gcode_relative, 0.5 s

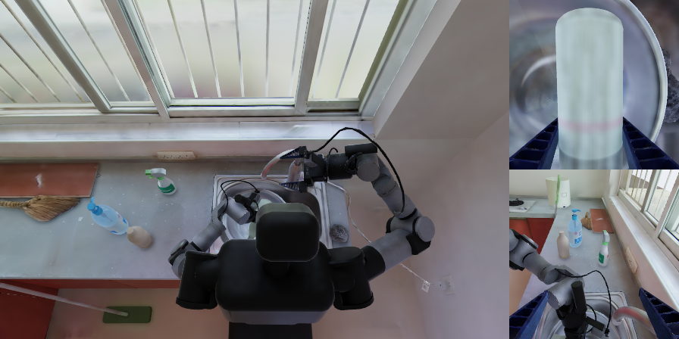R 350 -41 622, 8 96 -28, 99 -6 8, 99. L 333 40 126, 20 -39 -90, -37 -88 30, 64. Camera -132 39 1575, 45 2 -89, 0 -100 -2

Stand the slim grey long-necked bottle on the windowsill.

T1 G91 G1 X0.0 Y0.0 Z0.0 A0.0 B0.0 C0.0 S99.0
T2 G91 G1 X-9.9 Y9.6 Z116.7 A-15.8 B20.2 C13.7 S23.1
